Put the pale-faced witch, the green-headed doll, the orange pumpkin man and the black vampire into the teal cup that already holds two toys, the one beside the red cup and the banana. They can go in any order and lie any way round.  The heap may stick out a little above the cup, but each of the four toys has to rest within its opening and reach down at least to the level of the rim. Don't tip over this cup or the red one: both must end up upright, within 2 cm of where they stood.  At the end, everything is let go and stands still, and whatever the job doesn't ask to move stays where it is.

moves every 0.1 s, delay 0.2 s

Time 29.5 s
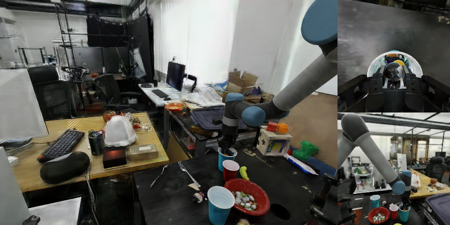C522 R578628432500600500587500549027

R498502499
R499501499
R499501500
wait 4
R500500500500500500514
R500500500500500500506
R500499500500500500506
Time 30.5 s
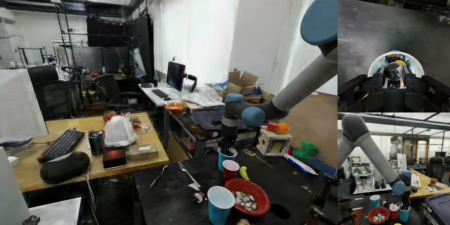C522 R578628432500600500587500550027

hold
R500489500
R500479500
R497464498500499500500
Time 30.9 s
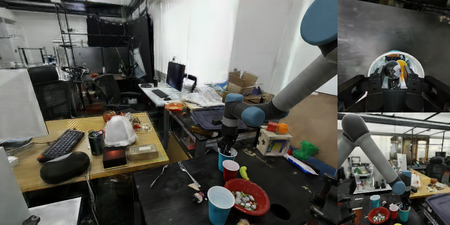C522 R578628432500600500587500550034

R495456495500498500500
R484467483500491498500
R475484472499486496500
R463507459497475492500
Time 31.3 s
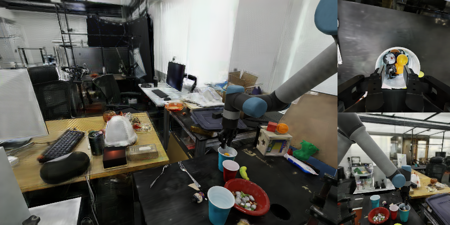C522 R577617430501600499586500552034

R459516453496469490500
R456522449496461489500
R456523449495458488500
R456523450495456488500
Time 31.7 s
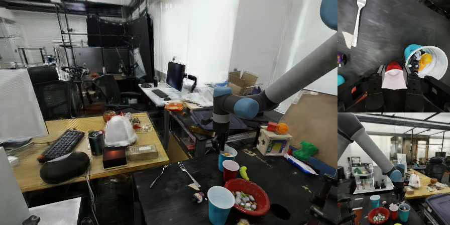C522 R564618416511599497565495576034

R456524450495457487500
R456524450495459488500
R456524450495461488500
R459522454496469490500
